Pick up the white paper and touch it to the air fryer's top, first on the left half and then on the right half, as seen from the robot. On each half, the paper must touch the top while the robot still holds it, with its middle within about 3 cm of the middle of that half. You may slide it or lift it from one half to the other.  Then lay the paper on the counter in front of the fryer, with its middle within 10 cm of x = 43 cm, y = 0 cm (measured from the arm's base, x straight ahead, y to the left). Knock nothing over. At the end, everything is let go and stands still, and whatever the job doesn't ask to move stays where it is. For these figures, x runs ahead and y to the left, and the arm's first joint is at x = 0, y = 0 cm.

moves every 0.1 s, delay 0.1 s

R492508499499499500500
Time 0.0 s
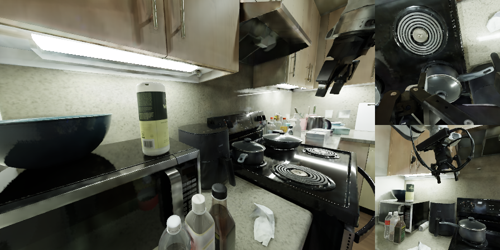C509 R619500353497596528407508463088e644454218

R484516497499498500500
R474525496498495499490
R467531495498494499490
R464533495498494500491
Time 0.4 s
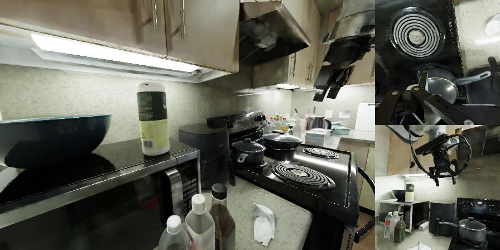C509 R615505352498597526409509460082e644454219

R463534494497494500493
R463534494497493500492
R463534494497492500492
R471525496498494501500
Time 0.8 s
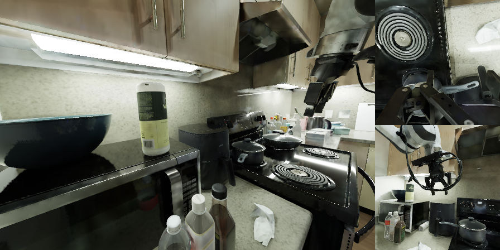C509 R605515350498597523413509452071e644452221

R471526496497494501492
R470528496496493501492
R466532495496491500494
R472526496497492500500
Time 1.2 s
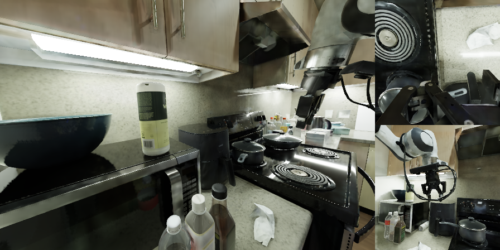C509 R597524349497598519416508446062e644450225

R472528497496491500493
R472530497496490500493
R469534497495489500494
R475528497496491500500
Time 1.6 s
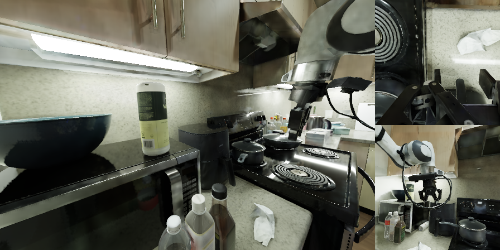C509 R589533347498599515421508439055e643448231

R475530498496491500492
R474531498496490500492
R471536497495488500494
R476529498496491500500
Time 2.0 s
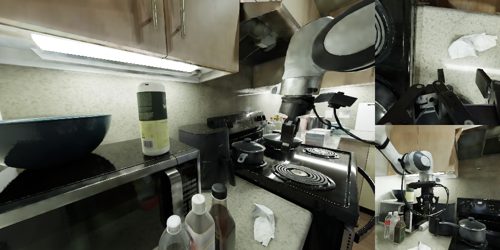C509 R583541346498599512426506433047e641445237

R476531498496491500495
R475533499496491500495
R473538498496490500495
R478531498496492500500
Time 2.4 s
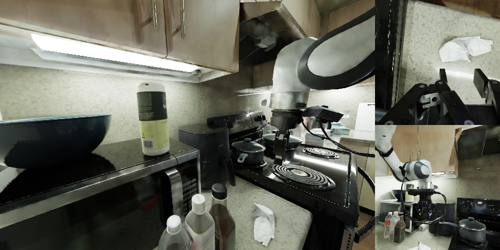C509 R576552345499600507434505425042e636442247

R478533499496492500500
R477535500496492500500
R475539500496492500500
R479531501497493500500
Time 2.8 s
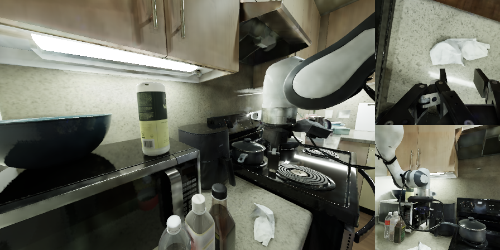C509 R571562344500600504439503421042e630441254

R480530502498495500500
R481527503498496501500
R481524503498496501500
R483522504498497501500
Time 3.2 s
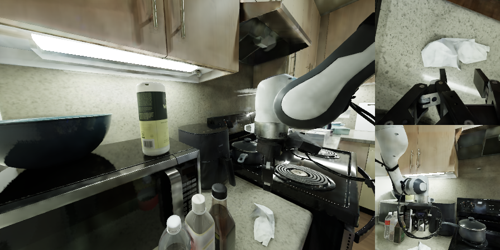C509 R566573343501600501444502417042e622440263

R485518504499497501500
R486514504
R488511504
R488508504
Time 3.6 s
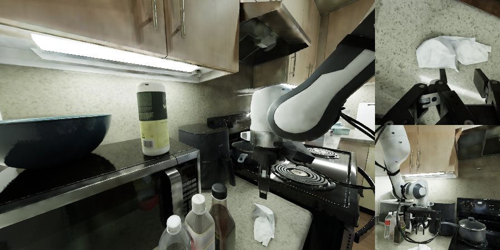C509 R563579343502600501445501416042e617441268

R489507504
R489507503
R489508503
R490506503
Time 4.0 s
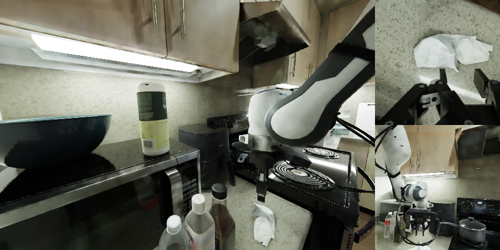C509 R562582343502600501446501416042e615441270

R492503503
R493500503
R493499503
R493498503
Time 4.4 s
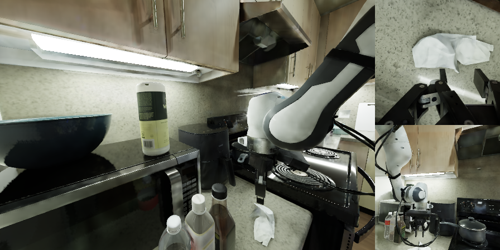C509 R561584343502600500446501416042e614442271

R493498503
R495499502
R497499502
hold
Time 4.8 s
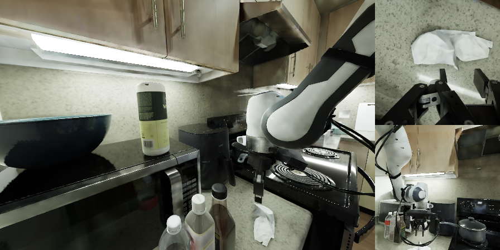C509 R560583344500600500446500416042e613442271

hold
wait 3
R501509499
R501518499
R501531498
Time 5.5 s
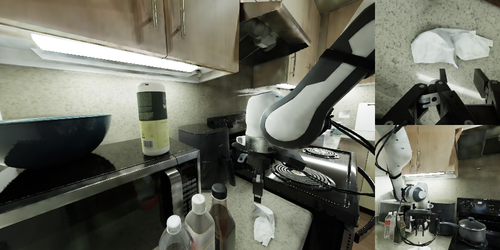C509 R559584344500600500446500416042e612442272

R502541496
R502543495
R502541495
R502531496500500500460
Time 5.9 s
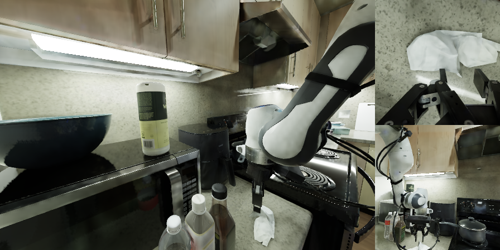C509 R559594344500600500446500416042e606445278

R502522497500500500460
R501512498500500500461
R501504499500500500471
R500500500500500500480
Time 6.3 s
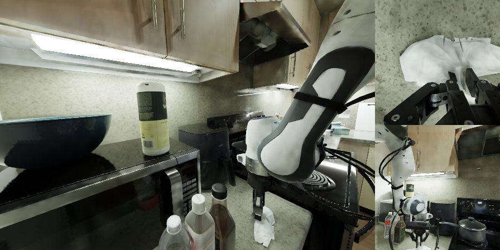C509 R560601343501600500446500416016e601447283

R500498500500500501490
R500498500500500501493
R500499500500500500493
R500489500500500500493
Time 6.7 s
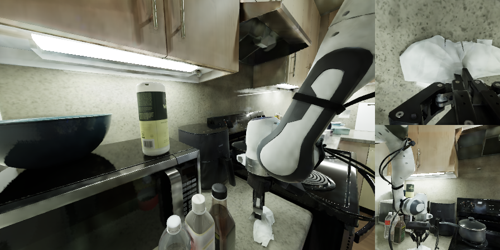C509 R560601343500600500446500416008e601447283

R500480500
R501462499500502500493
R502446498
R503429498500506500493
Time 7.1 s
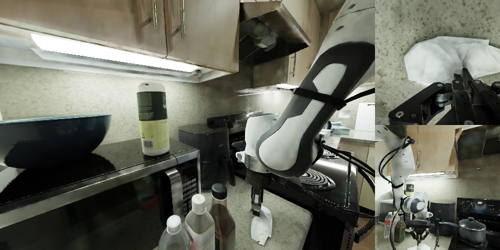C509 R559599344499600500446500416008e602447282

R505418498501509500493
R507413499505511503493
R508413500507512506493
R507416503510514509493
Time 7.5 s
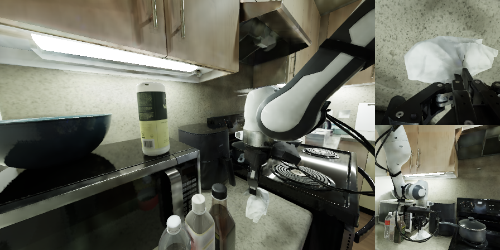C509 R555576345495600502441498420008e616441268

R506420504512514511493
R502425508514515512493
R498428511515515513493
R493433517517514513493
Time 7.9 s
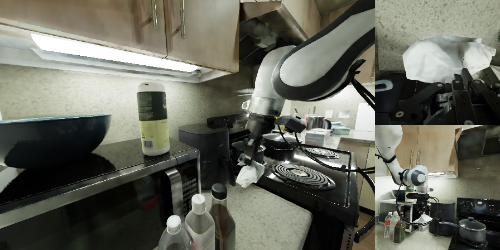C509 R552551350482597515431498427008e629441254

R489437522518513514493
R485442528519512514493
R482445533520511514493
R476452540520508513493
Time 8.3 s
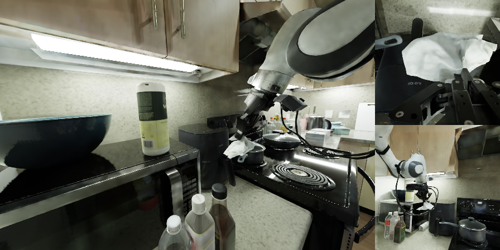C509 R546530358468588535424498435008e635442246

R471456546519506512493
R470469547516504510493
R470481548513503508493
R470489547511503507493
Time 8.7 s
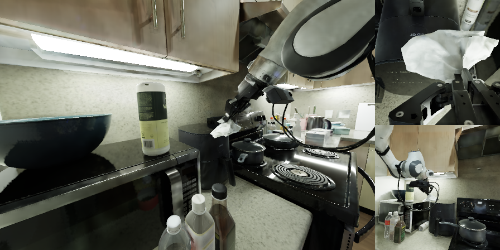C509 R537515369458574553422499438008e632442247

R477496536507502504493
R476500536506502504493
R474501538506502504493
R471501542507502505493
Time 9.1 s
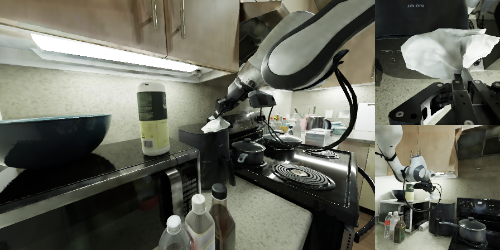C509 R530513379454566559421500439008e625440256

R476502535505501504493
R475505536503501502493
R473506538
R469506542501501501493
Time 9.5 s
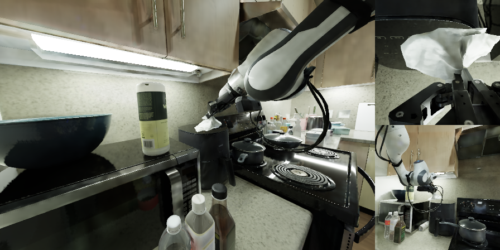C509 R524514389452561563420500439008e617441265

R474505535
R473510536
R473513536
R473514536
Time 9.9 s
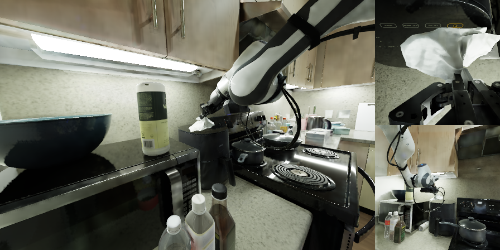C509 R518515397453561563420501440008e611443273

R477511528
R480511526
R483511523
R486510521
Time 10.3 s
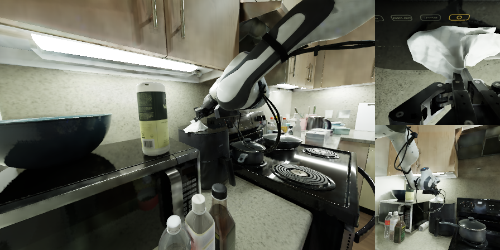C509 R511519405453561563420500440008e604446281

R487509519
R489508516
R491506514
R492505513
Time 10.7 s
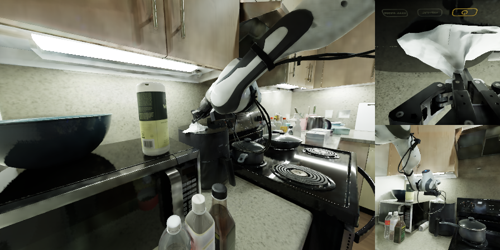C509 R508522409453561564420500440008e601448285

R492505512
R492505512
R492506511
R494505509
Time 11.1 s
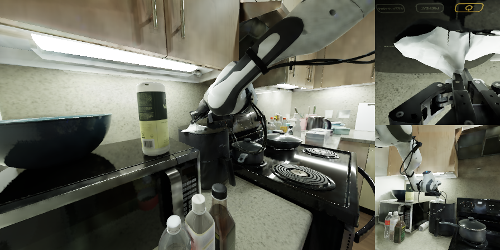C509 R507523412453561564420500440008e599450288

R496503507
R497502505
R498501504
R498500503
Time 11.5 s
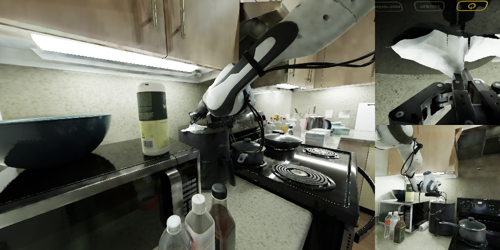C509 R506524413453561564420500440008e598450289

R498501503
R498501503
R499501502
hold
hold
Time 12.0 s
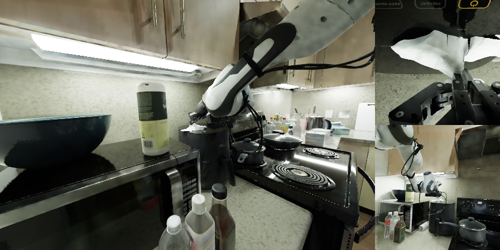C509 R505524414452561564420500440008e598451290

hold
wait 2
R512500509500502500493
R524500518500504500493
R523500517500504500493
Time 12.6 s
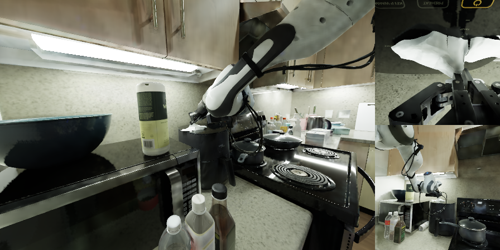C509 R507524415453561564419500441008e598451290

R527500521500504500493
R528500522500505501493
R529500523500505501493
R533501526500506500493
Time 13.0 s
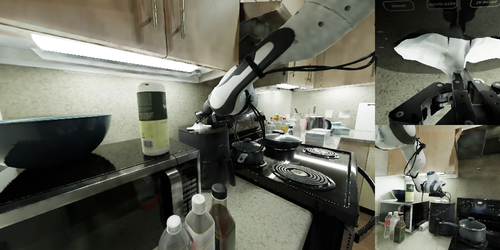C509 R514524421456560566417500444008e600451292

R534501527500506500493
R530501524500505500493
R525501521500505500493
R521501518500504500493
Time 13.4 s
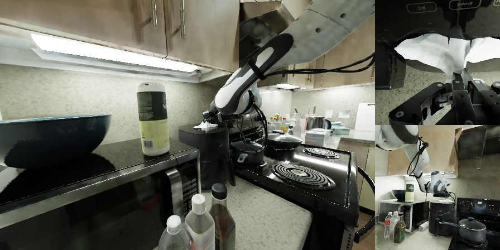C509 R527524430460560570413500451008e602452294

R512501512
R506501507
R507494494
R510487483
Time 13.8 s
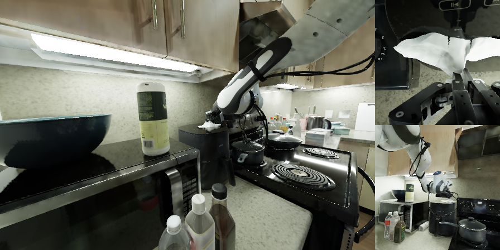C509 R531524433462560571412500453008e603452295

R517480472
R523476460
R528476451
R530482443
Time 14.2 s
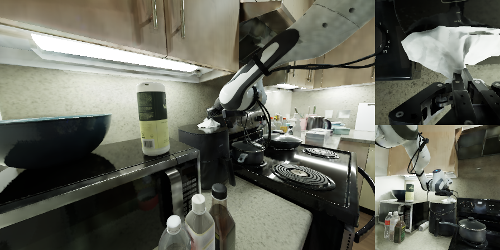C509 R533519430462558572412499453008e605450291

R530488439
R530494437498499498493
R526498447
R525500447496498497493
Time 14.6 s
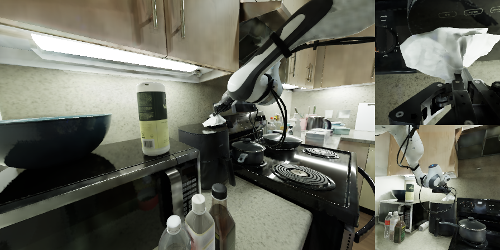C509 R539514420462558571412499453008e610444281

R525501446494498496493
R527503443492498496493
R525502450492499496493
R526504448491499495493
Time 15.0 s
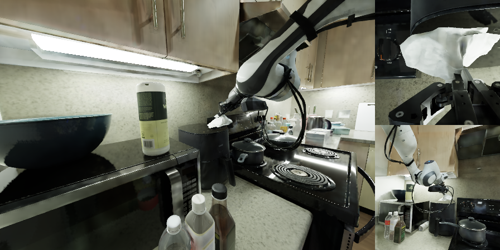C509 R544514406462562568413500451008e615441268

R527508446489499494493
R528511443487499493493
R525509451489500494493
R525514452489501493493e511502454
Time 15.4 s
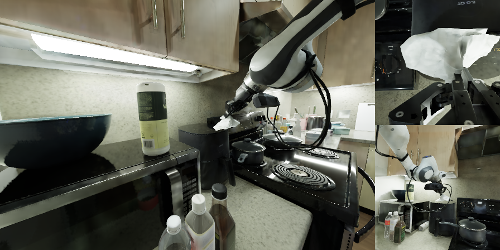C509 R549515394463570561414500448008e619440258

R525520451488501492493e509504457
R525525449486501491493
R523521457488502493493
R523524460488502492493
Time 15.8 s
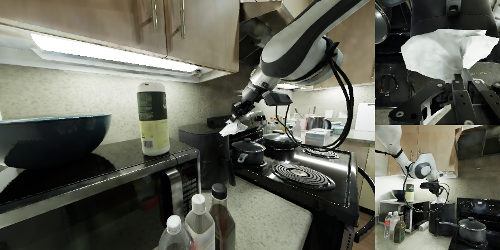C509 R552520383466578552416499446008e621441249

R522530461487502491493
R522536459486502490493
R520530467489503491493
R520532469489503491493
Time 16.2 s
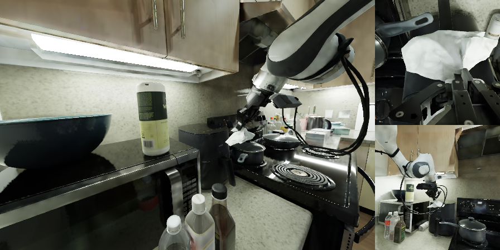C509 R555528374471586541417499444008e621441245

R519535469488503490493
R520540468486503489493
R517533474489503491493
R516536478489503491493
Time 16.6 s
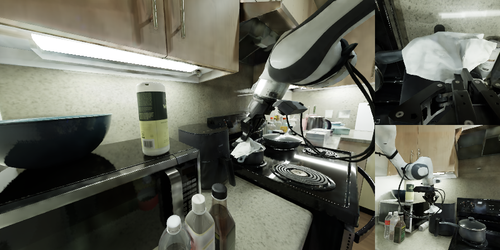C509 R557537366476592532418498444008e621441245

R516540479489503490493
R516546478487503489493
R515539482489503490493
R514540484490503490493
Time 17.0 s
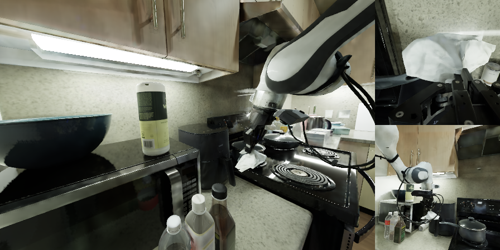C509 R559549360483596521418498443008e619441249

R514542485490504490493
R514546484490504490493
R513538487492504491493
R513540489493504492493
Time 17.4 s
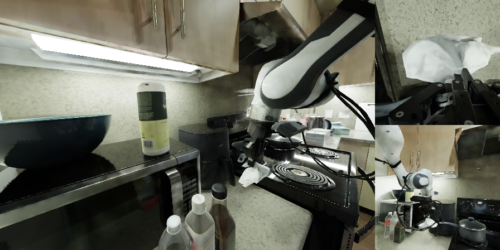C509 R560561356489599511418498443008e616441256

R512542492495503493493
R511546493496503494493
R510539495497503495493
R509542496499504496493
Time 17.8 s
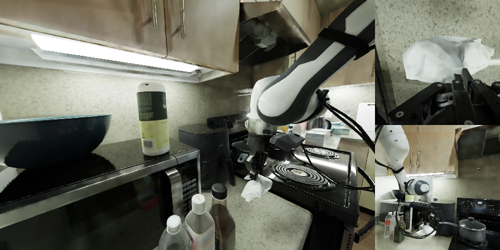C509 R561572353493600505418497443008e613441265

R509544497500504496493
R509548496501503496493
R508537496500503497493
R508538496500503497493
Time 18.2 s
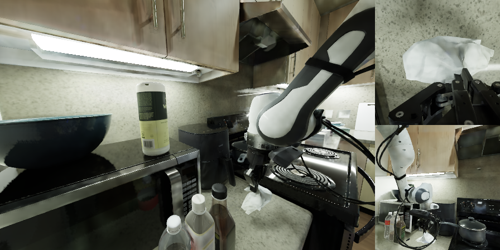C509 R561585353494600504418498443008e611443275

R507539497501503498493
R507536497501503498493
R508533496500503498493
R509522496500503497493
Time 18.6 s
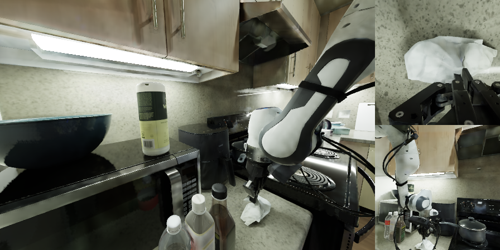C509 R560595352494600504418498443008e609446284

R509512498501503497493
R508505500501503497533
R507501500501502498533
R507492500501502498540
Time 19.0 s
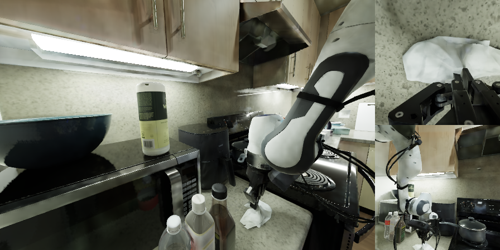C509 R561599351495600504417498444013e608448289

R507484499501502498531
R508461498501502498540
R509440496500502498534
R510424493500501498540
